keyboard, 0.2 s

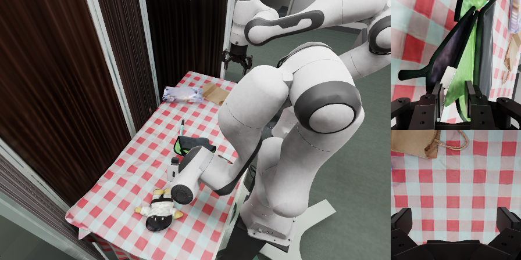R 195 626 950, -1 100 1, 89 2 -46, 85. L 7 809 547, 14 61 78, 8 -79 60, 22. Camera 934, 0 75 67, 100 0 0

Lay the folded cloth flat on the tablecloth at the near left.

L> d4 s27 e1 x22
